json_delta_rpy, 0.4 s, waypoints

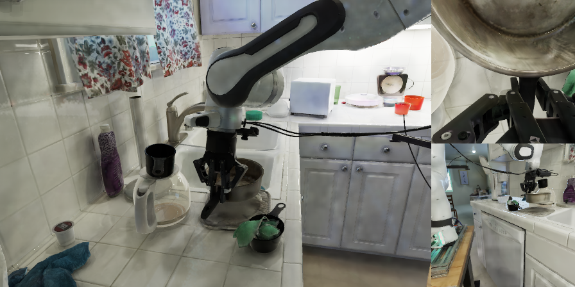R 561 124 100, -6 23 -97, -96 -27 -1, 20. Camera 161 569 464, 62 -70 -35, -76 -65 -5

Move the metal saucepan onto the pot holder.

{"arm": {"position": {"x": -0.3, "y": -1.6, "z": -40.9}, "rotation": {"roll": 3.2, "pitch": 1.3, "yaw": 0.1}, "grip": 0.00}}
